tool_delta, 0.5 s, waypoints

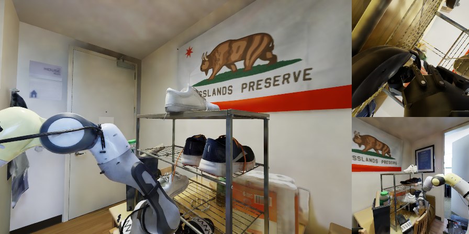R 65 500 700, 57 27 78, -30 -81 50, 31. Camera 594, 0 -3 100, 100 -2 0

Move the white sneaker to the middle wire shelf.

R490490438505496523500
